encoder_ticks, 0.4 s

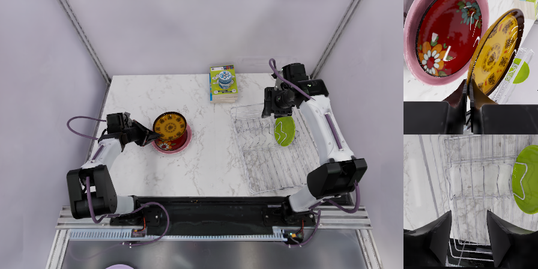R joints 7 90 96 -67 -7 8, 337 -227 236, 45 20 -87, 7 -98 -19, 45. L joints 9 79 43 -16 35 -49, 322 234 110, 58 -50 -64, 44 -47 76, 4. Camera -159 11 955, 49 3 -87, 0 -100 -3
2130,3075,3140,1281,1964,2144,45,2153,2943,2539,1862,2451,1495,4

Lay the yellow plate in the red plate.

2054,3055,3063,1322,2019,2012,44,2157,2956,2526,1876,2438,1512,0
